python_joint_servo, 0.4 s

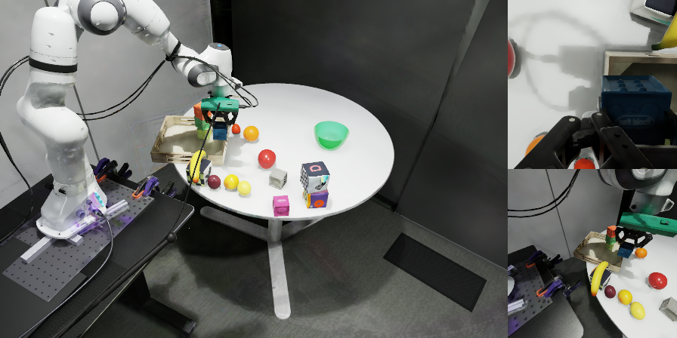R joints -12 22 -12 -123 10 142 -56, 513 -230 158, -2 3 -100, -43 90 4, 48. Camera -551 -917 1039, 68 34 -65, 46 -89 1
arm.servo_j([-0.217, 0.378, -0.209, -2.146, 0.168, 2.481, -0.969])
arm.gripper.move(0.048)

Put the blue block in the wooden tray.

arm.servo_j([-0.104, 0.335, -0.202, -2.274, 0.117, 2.595, -0.799])
arm.gripper.move(0.008)
